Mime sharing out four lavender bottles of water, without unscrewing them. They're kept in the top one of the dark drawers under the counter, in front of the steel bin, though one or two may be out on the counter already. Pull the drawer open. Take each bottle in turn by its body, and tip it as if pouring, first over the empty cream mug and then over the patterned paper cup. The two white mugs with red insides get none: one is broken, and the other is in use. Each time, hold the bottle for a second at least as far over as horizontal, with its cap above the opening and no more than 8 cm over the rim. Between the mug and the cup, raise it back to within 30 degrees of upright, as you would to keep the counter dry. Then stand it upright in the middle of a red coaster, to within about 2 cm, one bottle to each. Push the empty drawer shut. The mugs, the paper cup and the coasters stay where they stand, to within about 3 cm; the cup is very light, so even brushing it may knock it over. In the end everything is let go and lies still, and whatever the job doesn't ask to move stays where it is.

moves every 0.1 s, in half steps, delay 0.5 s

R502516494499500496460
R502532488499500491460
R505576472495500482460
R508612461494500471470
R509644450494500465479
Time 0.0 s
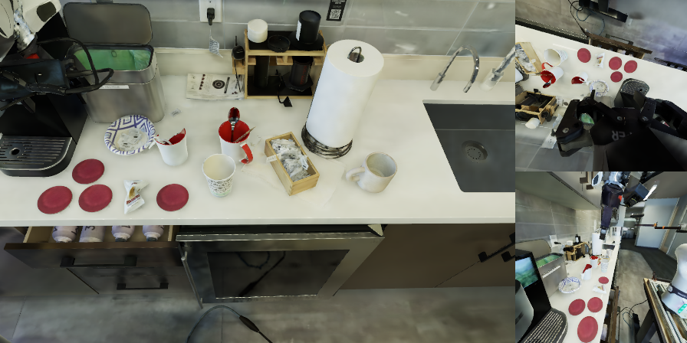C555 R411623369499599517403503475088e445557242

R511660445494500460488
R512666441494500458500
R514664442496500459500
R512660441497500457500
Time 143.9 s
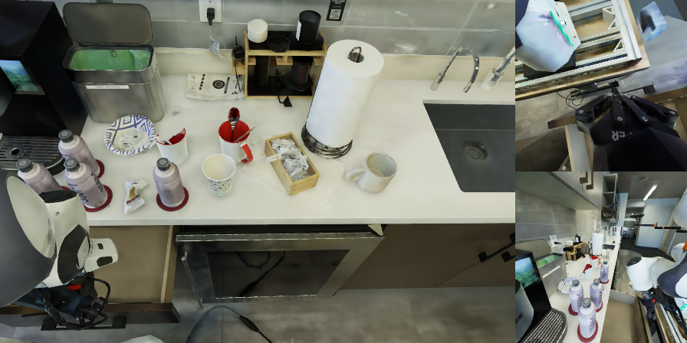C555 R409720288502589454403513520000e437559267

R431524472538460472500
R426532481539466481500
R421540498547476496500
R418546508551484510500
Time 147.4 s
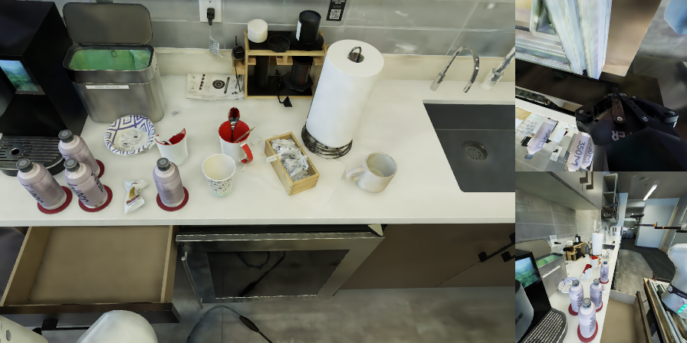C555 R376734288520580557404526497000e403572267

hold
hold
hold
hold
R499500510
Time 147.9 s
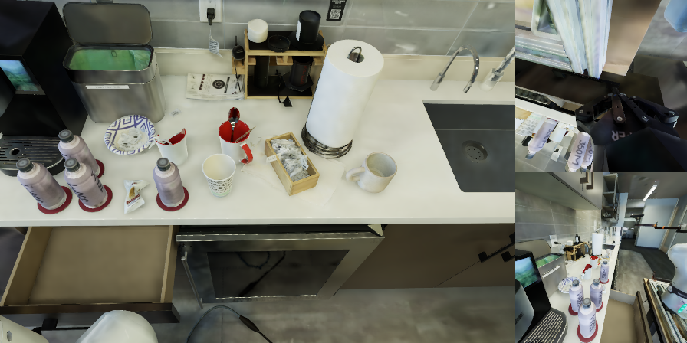C555 R377734288520580557403526498000e403572266

R497500522
R498500554
R497502585
R494502613
R490506625
R500500500500500500500
R500500500
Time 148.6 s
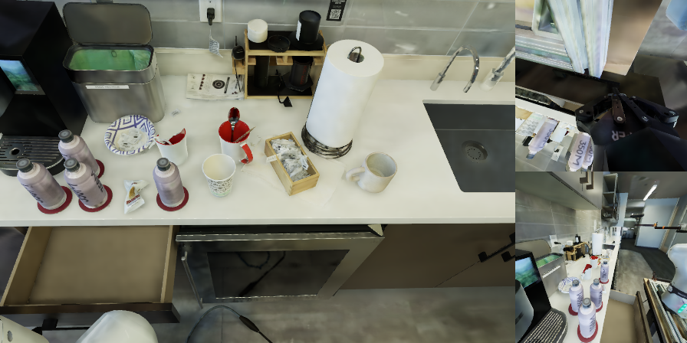C555 R377733289521580557404526498000e403572267

R499500483
R498498487
R499498496
hold
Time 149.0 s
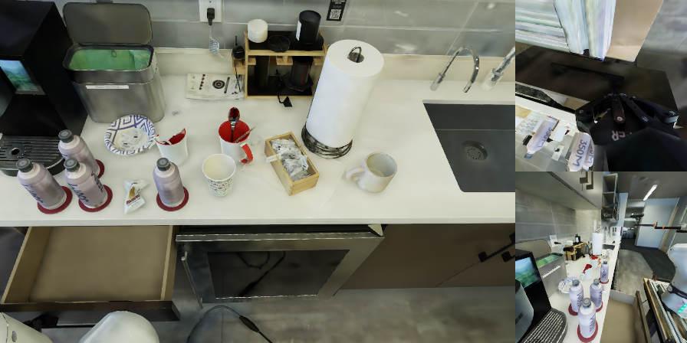C555 R378733296522579557404527499000e405571269

hold
hold
hold
hold
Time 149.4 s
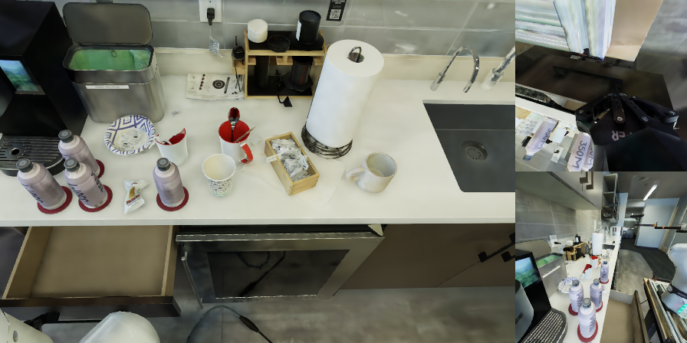C555 R378733295522580556404527499000e405571269

hold
hold
hold
hold
hold
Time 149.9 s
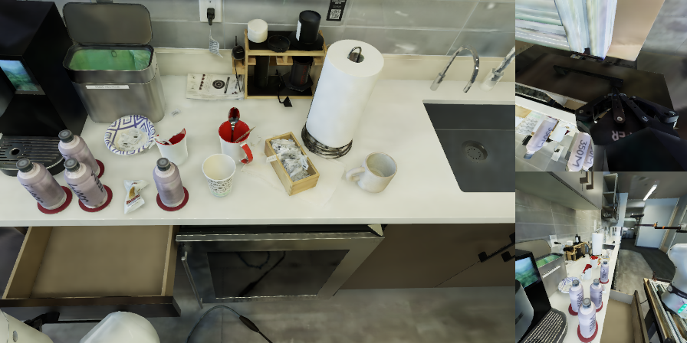C555 R378733296522579557404527499000e405571269

R499502502
R500502506
R500502515
R500502521
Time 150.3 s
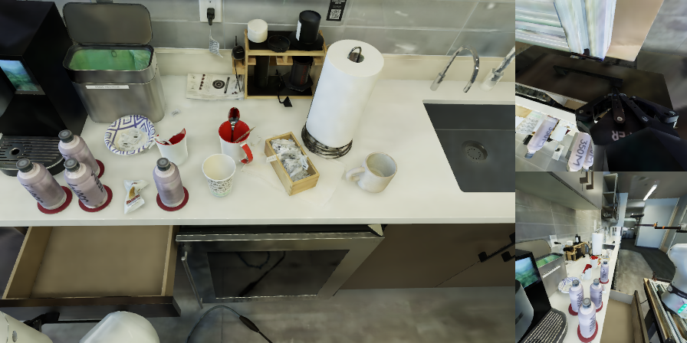C555 R378733295522579557404527500000e405571269

R499502537
R497502551
R494502573
R493504590
R491504610
R490506627
R489506635496496499500
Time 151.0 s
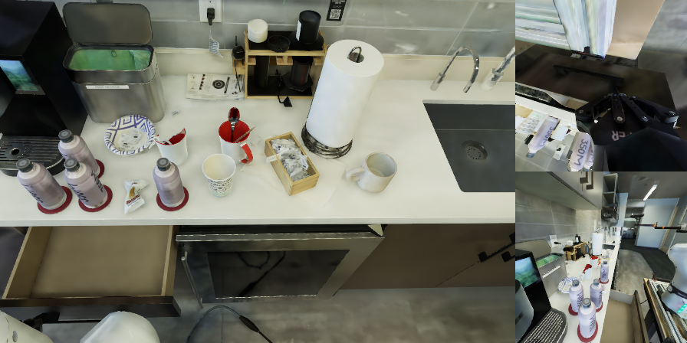C555 R378732297522579558404527501000e405571269

R489508635496496499500
R490512633496494499500
R488516631497494497500
R490518625495494496500
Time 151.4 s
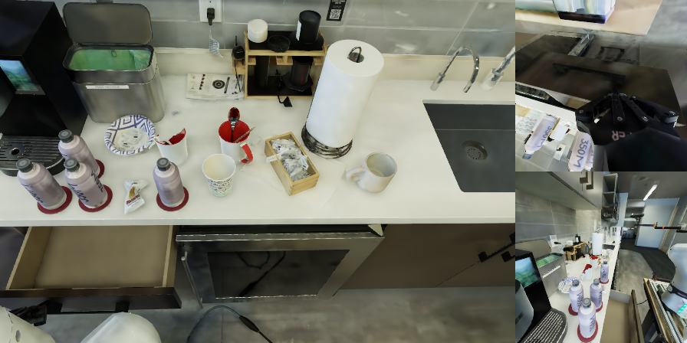C555 R378732306522578558403526502000e407571272

R490520620495494496500
R489520614496494499500
R489520608496492499500
R489520595496492499500
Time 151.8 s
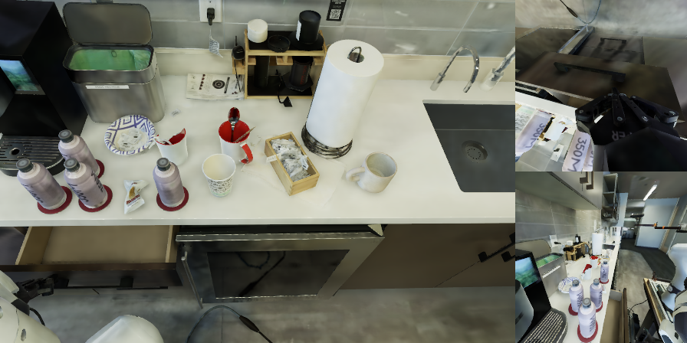C555 R378730322522578558403526502000e409572278

R490520587496492499500
R491520577496492499500
R491520568496492499500
R491520562496492499500
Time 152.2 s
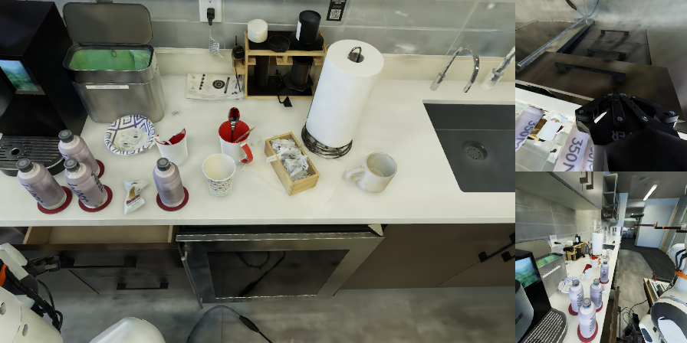C555 R378730335523578558404526503000e410574283

R492520560496492499500
R492520552496492499500
R493520548494492498500
R494520540494492498500
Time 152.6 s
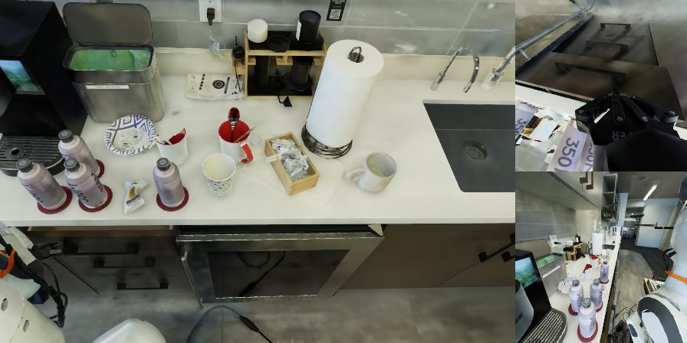C555 R377730344523578558404526503000e410575286

R494520534494492498500
R495520530496492501500
R496520526496492501500
R496520526496492499500
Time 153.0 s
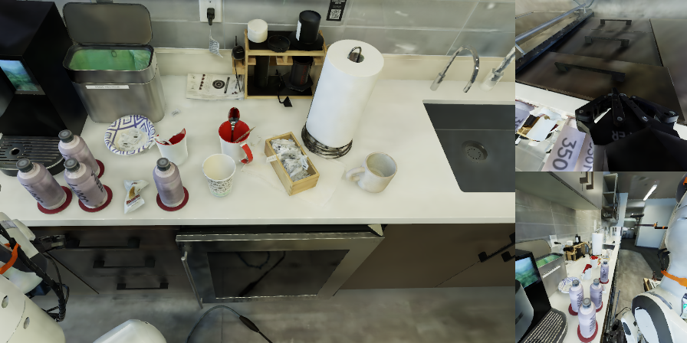C555 R377730349523578558404526503000e410576288

R498520527496494499500
R499520525496494499500
R500516519
R501512511
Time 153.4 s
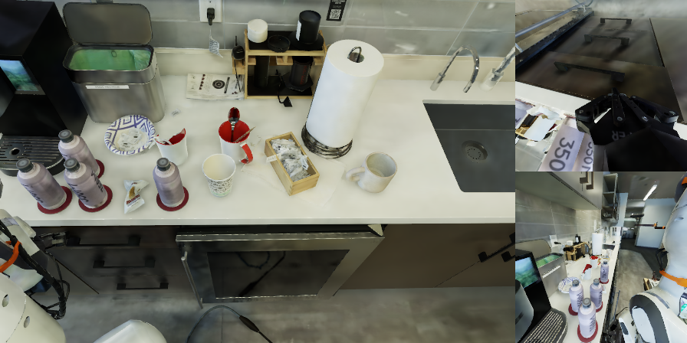C555 R377730350523578558404526503000e410577288

R502504507
R500496508
R500494508
R500492508
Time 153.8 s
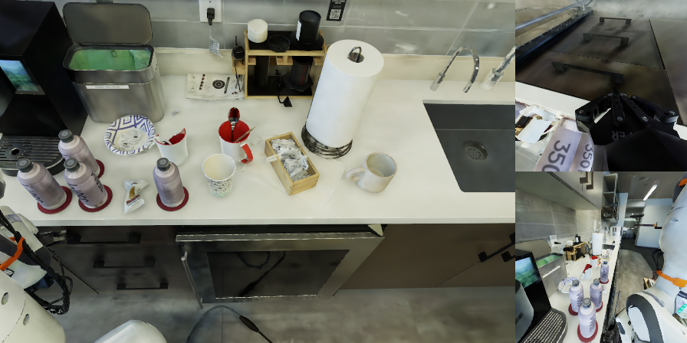C555 R376732352522579557404526500000e409578290

R500492508
R499486502502502501540
R497482495502502501540
R495466477502502501540
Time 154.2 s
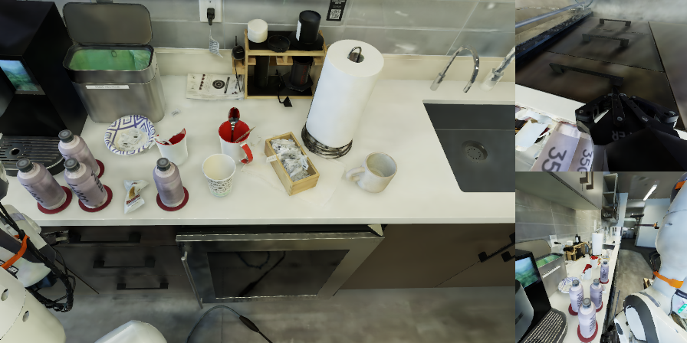C555 R376734352521580556404527499000e409579291

R490452459503502499540
R489434442503502499540
R488420423503502499540
R501408410503502497540
R511402405501502496540
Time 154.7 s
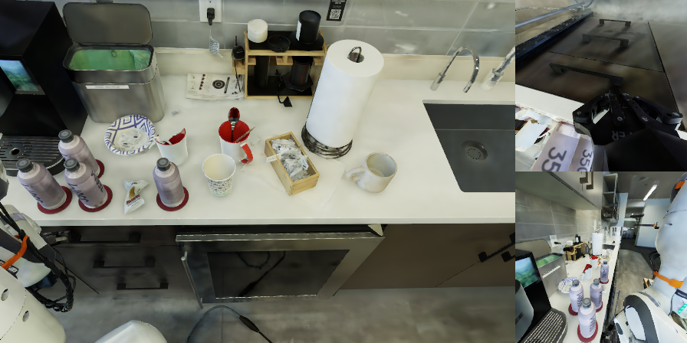C555 R376734352521580556404526498016e409579291

R520396408501502496533
R527394414502502494524
R533402422502504494515
R535412427502504494506
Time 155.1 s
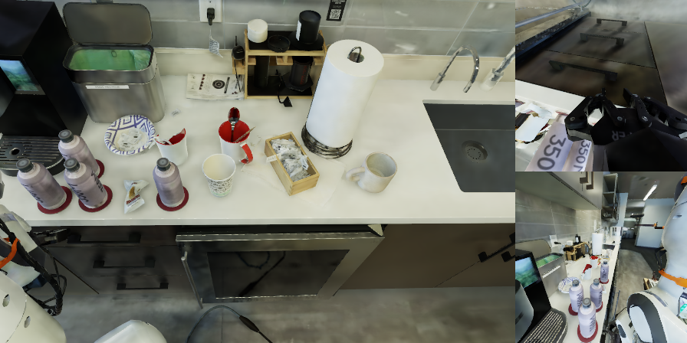C555 R372728350519580557403525498051e411576287

R535432435502502494500
R534450444502502494500
R535468450502504494500
R531480455500504494500
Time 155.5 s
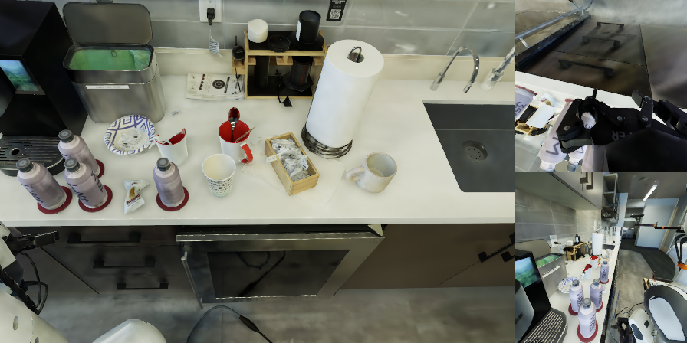C555 R369716343519580557403524498085e417568279

R528488456500504494500
R525490460500504494500
R525490460502504494500
R525490460
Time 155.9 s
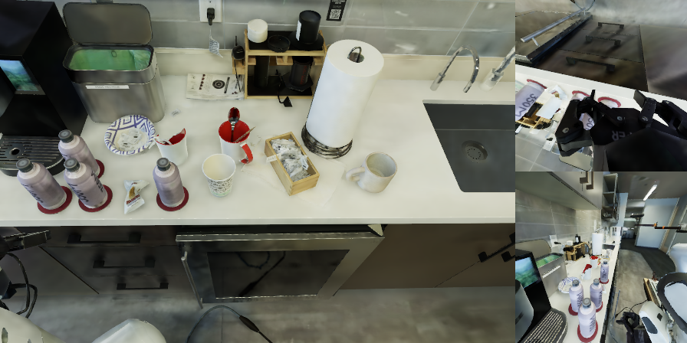C555 R370707339519580557403524498088e423563272

R521490465
R515490478
R509492490
R504498499
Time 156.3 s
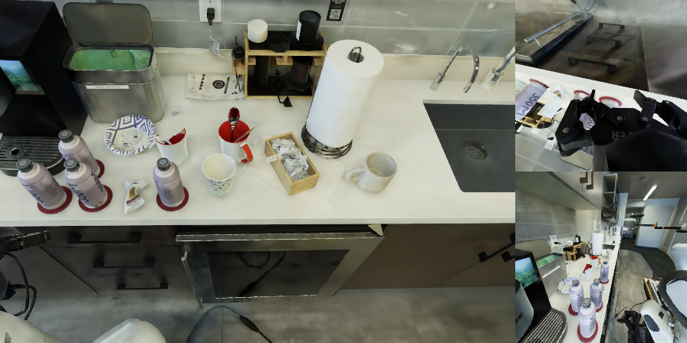C555 R371706339519580557403525498088e424563271

hold
R497504503
R497506503
R497506503
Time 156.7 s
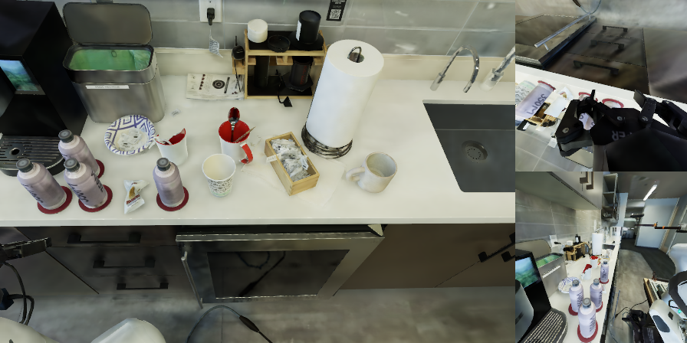C555 R373706334522579557404527499088e425562268

R497506503
R497506503
R497506503
R497506503
R497506503
R497504503
R496504505
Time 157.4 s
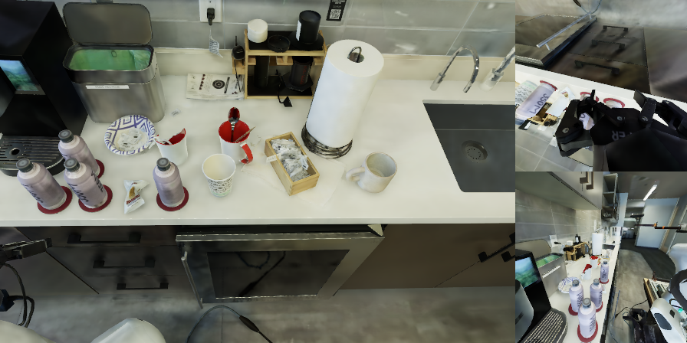C555 R374705333522579558404527499088e427561267

R496502505
R497500503
hold
hold
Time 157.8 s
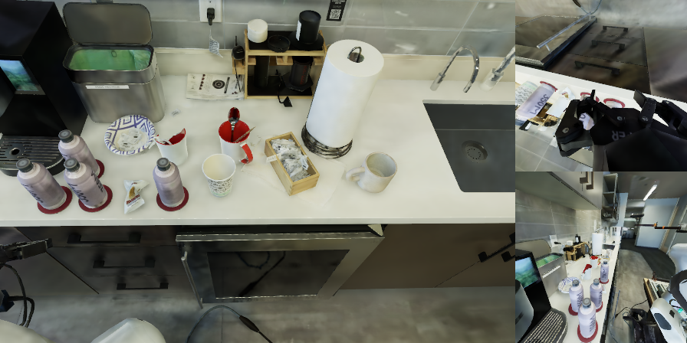C555 R374705333522579557404527500088e426561267

hold
hold
hold
hold
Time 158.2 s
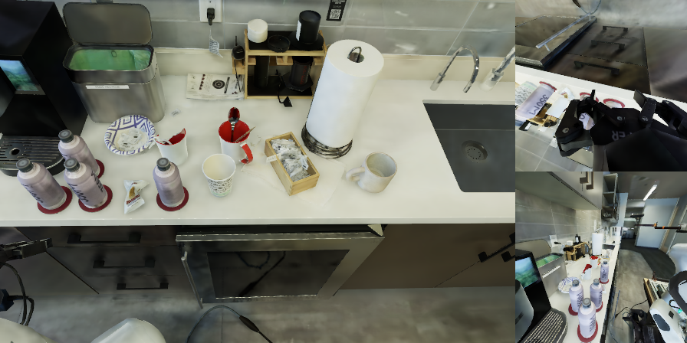C555 R374705334522579557404527500088e426561268

hold
hold
hold
hold
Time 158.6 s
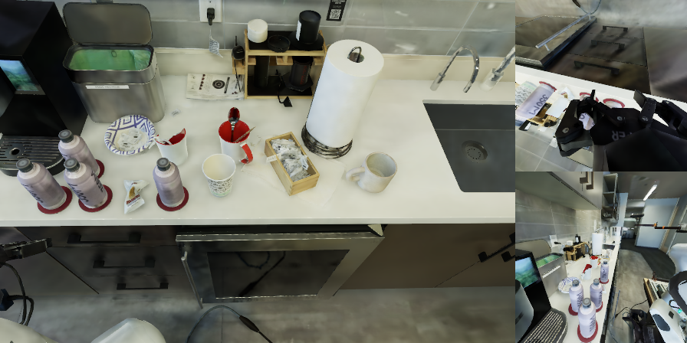C555 R374705334522579557404527500088e426561268

hold
hold
hold
hold
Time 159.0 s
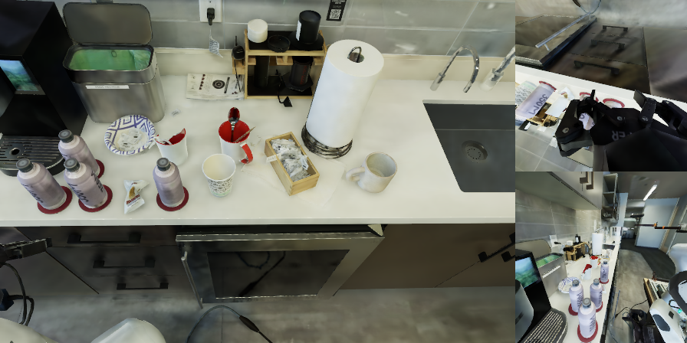C555 R374705334522579557404527500088e426561268

done
